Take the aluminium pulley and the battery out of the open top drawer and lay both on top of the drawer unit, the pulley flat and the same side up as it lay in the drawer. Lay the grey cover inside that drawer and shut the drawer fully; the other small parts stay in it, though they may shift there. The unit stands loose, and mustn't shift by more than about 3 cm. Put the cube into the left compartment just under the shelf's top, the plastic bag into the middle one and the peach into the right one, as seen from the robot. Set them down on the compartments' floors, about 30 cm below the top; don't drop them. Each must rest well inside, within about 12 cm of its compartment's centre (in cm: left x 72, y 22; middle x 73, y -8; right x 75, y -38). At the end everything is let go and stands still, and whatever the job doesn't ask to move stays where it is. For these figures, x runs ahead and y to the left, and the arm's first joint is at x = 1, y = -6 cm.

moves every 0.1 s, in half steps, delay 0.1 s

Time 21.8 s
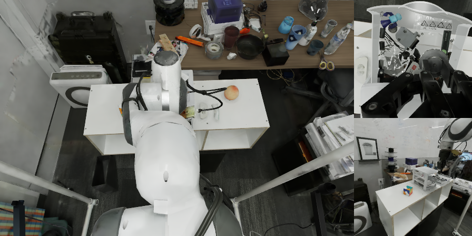C563 R491707356500600500401500483024e495594246

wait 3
R507488516500502500490
R513476531500504500490
R522470558500506500490
R530472580500508500490
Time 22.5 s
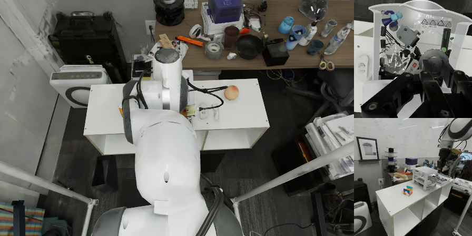C563 R492705358499600500401499484024e496595246

R529482587498508499490
R533498595498508499490
R535508602497508497490
R537514603497508497490
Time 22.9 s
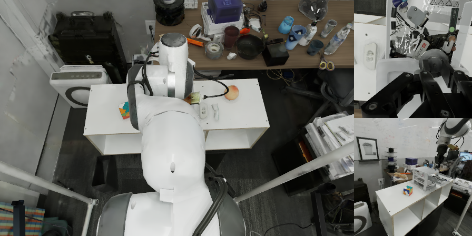C563 R496699368499600501401499487024e497597252

R536518600498508496490
R536520592498506496490
R532520581498506496490
R528518570498504493490
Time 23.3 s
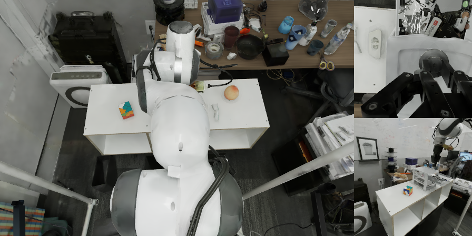C563 R500700379497600501401497489024e499603262

R522524552498504493490
R518528538498502493490
R514532527498502493490
R513532521498502493490
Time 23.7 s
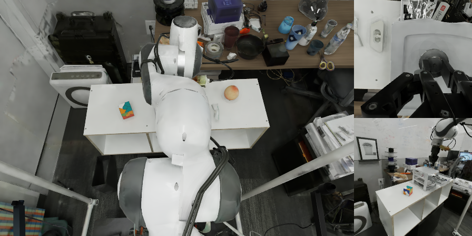C563 R502701385497600500401497490024e500607268

R514528517499502492490
R514528514499502492490
R513530513501502493490
R513528513501502493490
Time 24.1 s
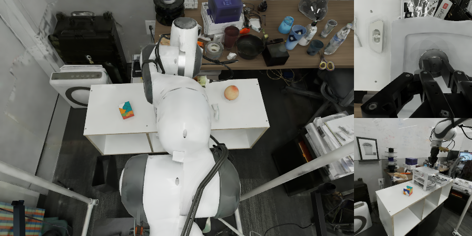C563 R502704386497600499401497491024e500608270

R511524515501502493490
R511520515502502491490
R513516516502502491490
R512514517504502493490
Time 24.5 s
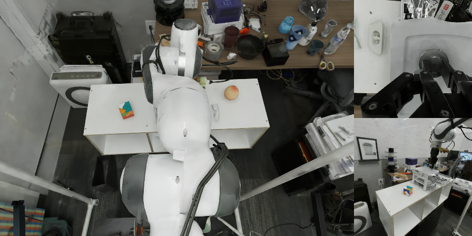C563 R502705386497600499401496491024e500609270

R510514516504502493490
R509514515502502494490
R505512512502502494490
R501506508
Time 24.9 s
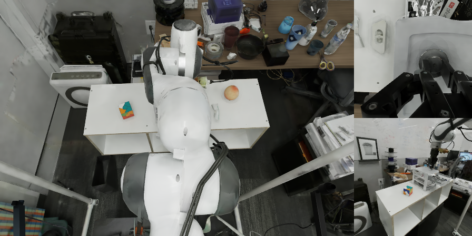C563 R504707387499600499400499491024e500610271

R498502506501502498516
R497502500500500500516
R498502499500500500516
R501500498500500500509
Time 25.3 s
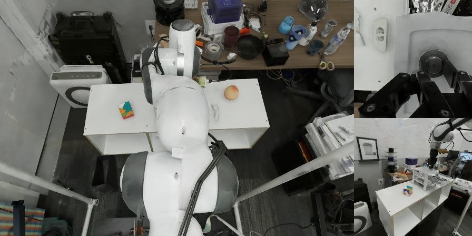C563 R503707388500600500400500491035e500610272

hold
R500496497
R500496497
R500496497
R500496497
R500496497
R500496497
R500496497
R500498497
R500498497
R500498497
R498478493
R497458487
R488458459501500511500
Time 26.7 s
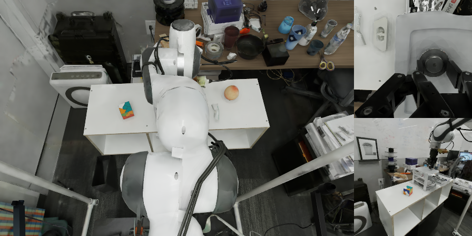C563 R504706389500600501400500491040e500610271

R477466427499500523500
R475482420498498527500
R475496404499496530500
R473504397502496533500
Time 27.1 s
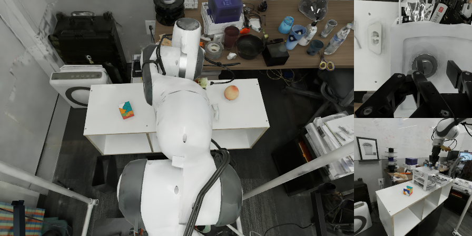C563 R501701383493600501401493492040e500605265

R470510398503496534500
R469516394506496534500
R467520392508498535500
R469520399507498532500
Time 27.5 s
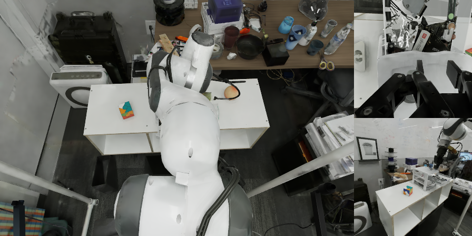C563 R498703370477597501403477492040e501600256

R474522409508498528500
R477522424508498522500
R480520437507498519500
R481518448507498516500
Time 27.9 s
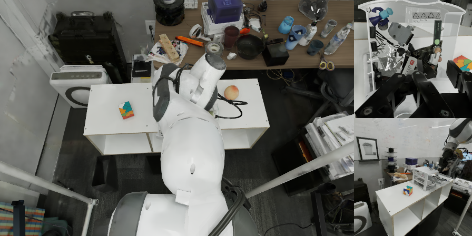C563 R495706358464593502407464491040e501596249

R485514459507498514500
R487508471505500509500
R489504478506500508500
R490504481506500508500
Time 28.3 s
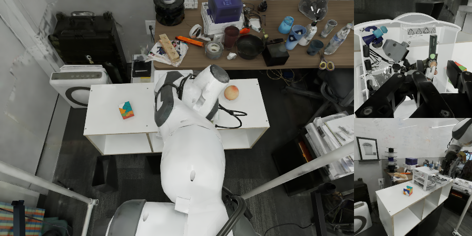C563 R493709352459591502409459491040e500595245

R491504482506500508500
R493506481506498508500
R493506481506498508500
R493504486506500508500
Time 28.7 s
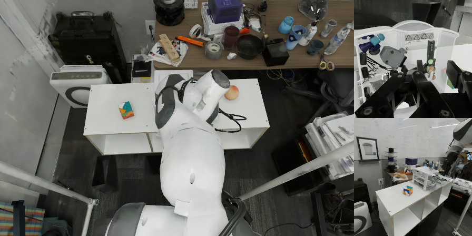C563 R492710350457590503410457490040e500594244

R495500491505500507500
R497498495505500504500
R497496497505500504500
R496496499505500504500
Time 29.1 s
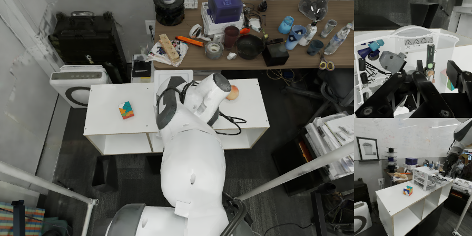C563 R492711349455589503411456490040e500594244

R496494499505500504500
R498496499
hold
hold
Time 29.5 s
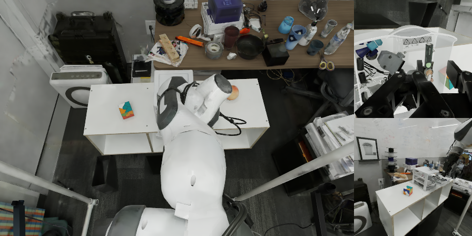C563 R491711348454589504412454490040e500594243

hold
hold
hold
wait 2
R493514505493502502482
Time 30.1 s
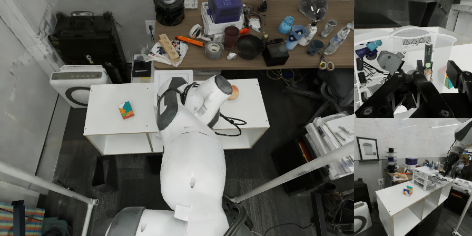C563 R491711348454589505412454489040e500594243

R486528507488502505482
R478544508484504507485
R473558511480504509495
R467562514482504509500
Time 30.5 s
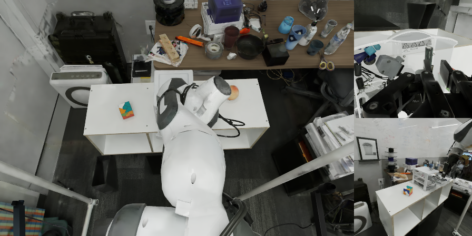C563 R490714347453588502412453491021e501594245

R466560516488504505500
R470550517492502504500
R475540518494502501500
R482524519
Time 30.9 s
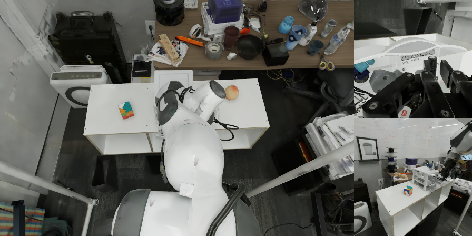C563 R486721347450587498413450494021e502597250

R488514518
R492508516
R494506516
R494506516
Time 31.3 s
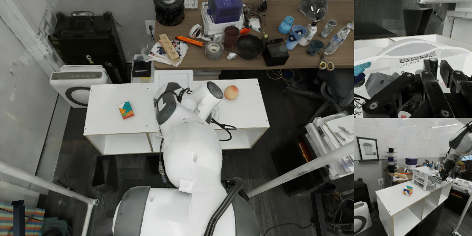C563 R485723347451587498413451493021e502597252

R496506515
R497508510497502500479
R501508506497502500479
R504506501499500502482
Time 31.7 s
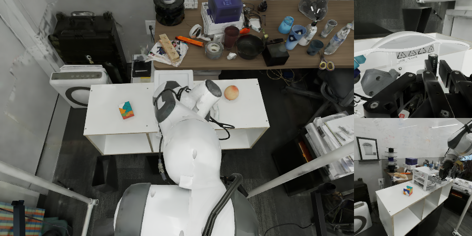C563 R484724349450587498413450495015e502598253

R504504498500500500488
R514486496499500502488
R521470494499498502488
R535442495
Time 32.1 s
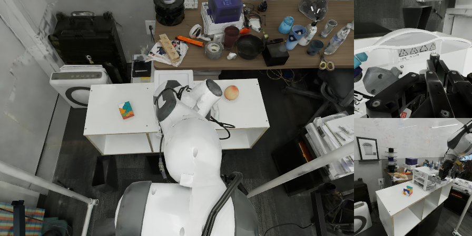C563 R485723350450587498413450496012e502598254

R543418492
R543416486
R539420481
R525444476
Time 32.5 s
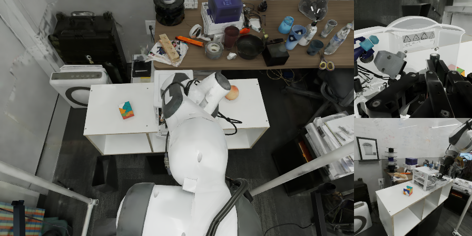C563 R490716353449586499414449496012e503598252

R515466473
R507480472495496496490
R505486473495496496490
R505486473
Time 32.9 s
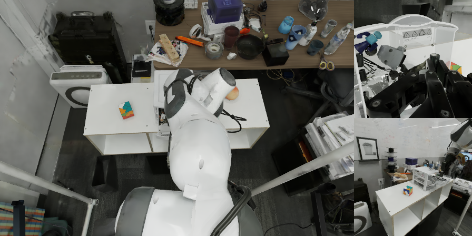C563 R492712353449586500414449496012e503597250

R503486474
R504486477
R502490481
R500494487
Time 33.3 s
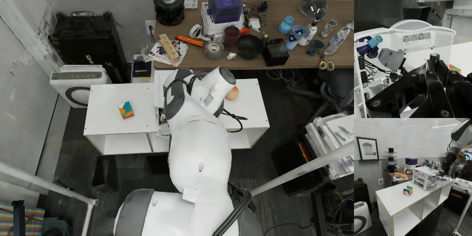C563 R492710351450587497413450495012e503596249

R499500492
R498502496
R498504499
hold
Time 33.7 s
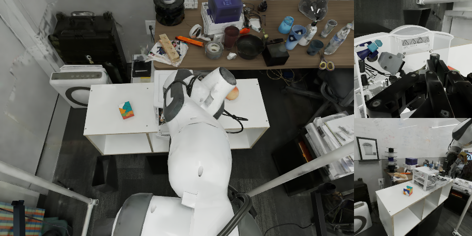C563 R492710349450587497413450495012e502596247

R502502504
R502502504
R501500506
R501500506
R501500506
R501500506
R501500506
R500494513501502493490
R501486521501502486490
R498476537503502471490
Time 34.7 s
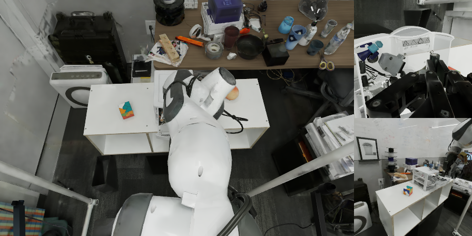C563 R492710349452587497413452496012e502595247

R492468550503502461490
R484464570504502457490
R480466584504502457490
R484476575503502468490
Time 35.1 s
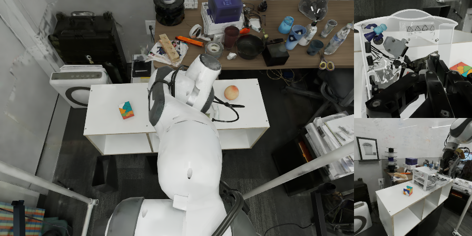C563 R492705356469595498405469495012e500595247

R488490584500502474490
R492506595501502477490
R490514606499502476490
R485520609498502477490
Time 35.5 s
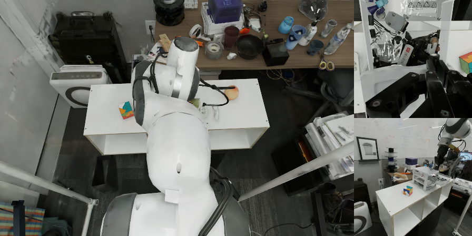C563 R490701366485599501401485496012e498597252

R483522602497502479490
R487520588494502482490
R493518572494502485490
R498516550493500489490
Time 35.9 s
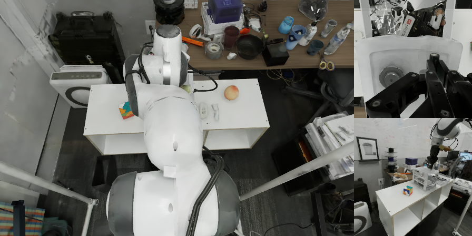C563 R488701379495600503400496497012e497602261

R499524536494500492490
R501528524494500495490
R499532517495500496490
R499534514494500498490
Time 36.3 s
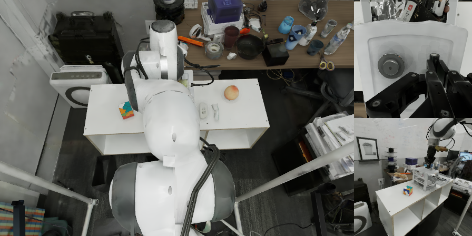C563 R488703384499600502400499497012e497606267

R497530513495500496490
R498530512
R498530509
R498530509
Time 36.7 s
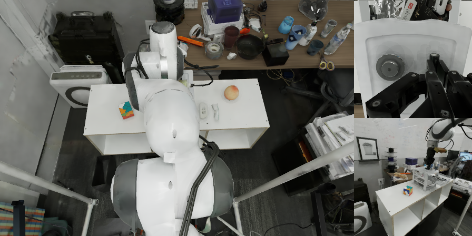C563 R488706385499600501400499497012e497607268

R498526509
R500522510
R498518512
R498516512
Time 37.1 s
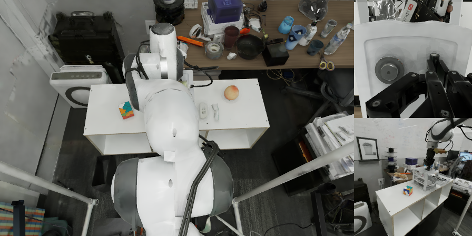C563 R488707385499600500400499497012e497608269

R498516512
R497514510
R498510509
R499508504
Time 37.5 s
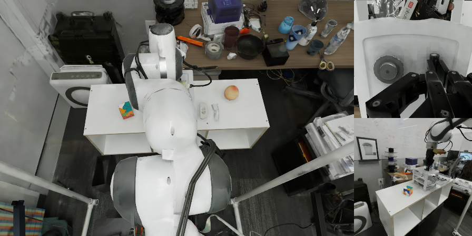C563 R487708386500600500400500497012e496609270

R500506500499500502520
R501506498499500502520
R501506496499500502520
R500502497499500502511
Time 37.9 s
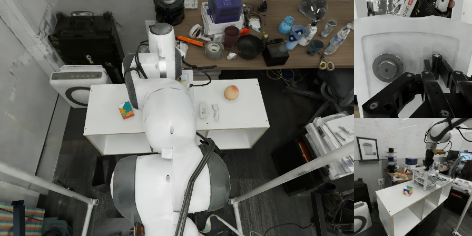C563 R487709386500600500400500497025e496609271

R498494499
R500488500
R498488499
R500492497
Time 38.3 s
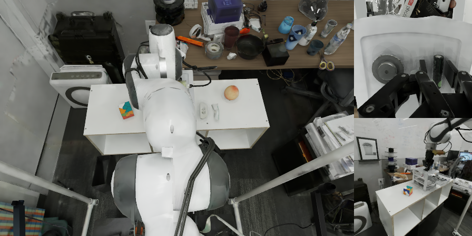C563 R488710387500600500400500497032e496610271

R499494494
R498496493
R498496493
R498496493
R498496493
R498498493
R498498493
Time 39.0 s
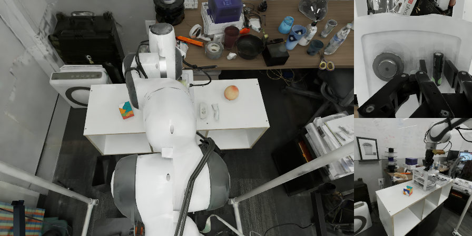C563 R488709387500600501400500497032e496610271

R499500492
R499502492
R501502493
R499502494
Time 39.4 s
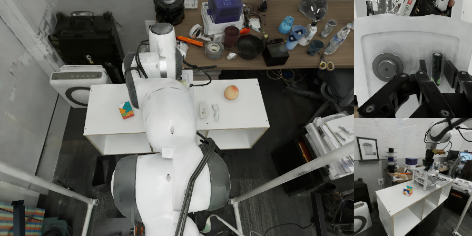C563 R487709387500600500400500498032e496609271

hold
hold
hold
hold
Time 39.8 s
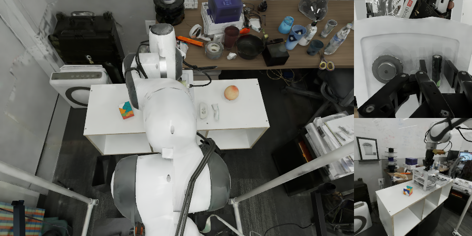C563 R487709386500600500400500497032e496609270

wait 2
R503476500
R506452499
R526446500502486501500
R544448503502472501500
R566468505503460503500
R579488505503454503500
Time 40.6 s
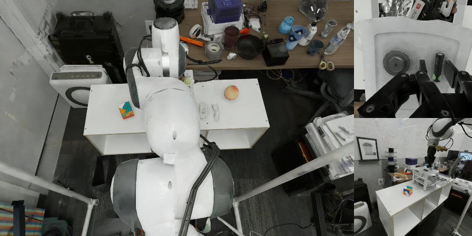C563 R491702385499600500401499488032e498607268

R583502506505452504540
R581508505505450504540
R579510505505448504540
R577510507505448504540
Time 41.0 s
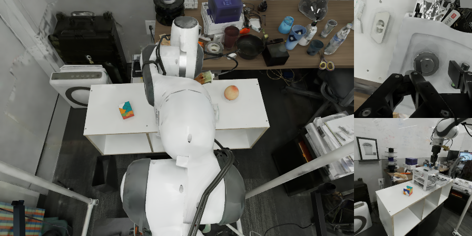C563 R505701384497600501407498464049e502606267

R576512508506448505535
R575514510506448505526
R571520515507448504516
R567528516507448504507
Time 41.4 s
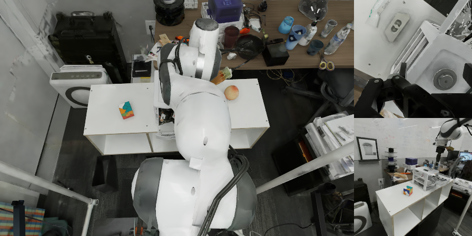C563 R517701383495600501420497440084e507607266

R562536520506448505500
R558542524506448505500
R554550529507448504500
R552554535509448505500
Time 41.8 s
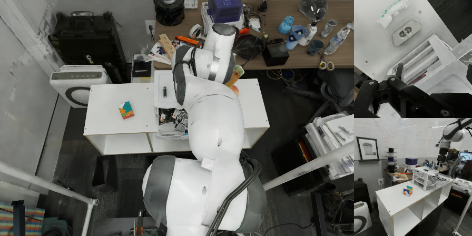C563 R527705381493600500439496421088e511608266

R548568540509450505500
R548582542509452505500
R538572545509464502500
R533582545509466502500
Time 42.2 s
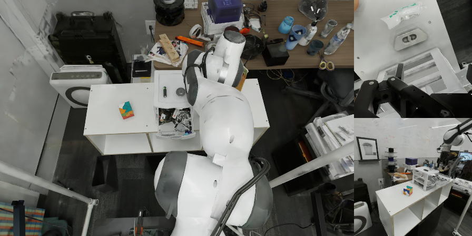C563 R533713381489599499461495408088e516612269

R527588546509464502500
R524588543510466500500
R521590543508470499500
R520586542507474498500
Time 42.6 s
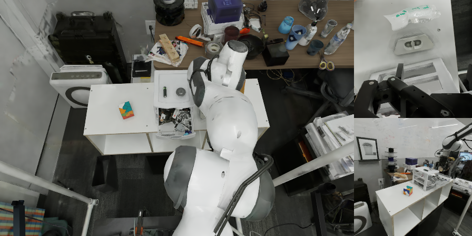C563 R535724382486599499478496402088e519617273

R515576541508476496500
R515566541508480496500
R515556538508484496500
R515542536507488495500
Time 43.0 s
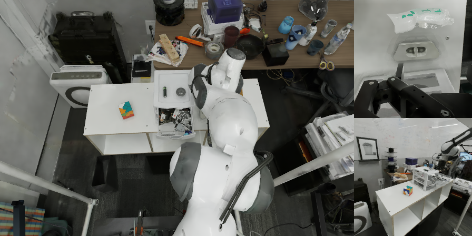C563 R536734383486599498490497401088e522622276

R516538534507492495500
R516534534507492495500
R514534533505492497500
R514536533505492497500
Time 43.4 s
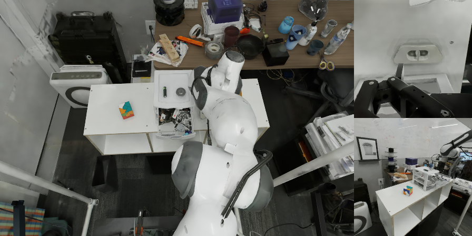C563 R536737384486599498495497400088e523624278

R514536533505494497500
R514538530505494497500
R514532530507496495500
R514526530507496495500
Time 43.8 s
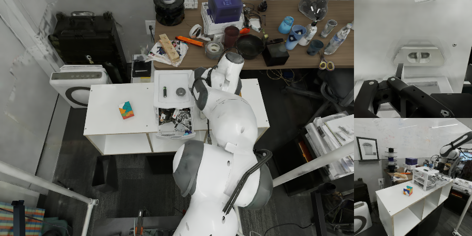C563 R536740384485599497498497400088e523626279

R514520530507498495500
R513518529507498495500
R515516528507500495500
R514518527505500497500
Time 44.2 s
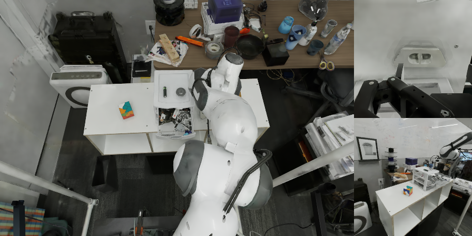C563 R536741385485599498499498400088e524627279

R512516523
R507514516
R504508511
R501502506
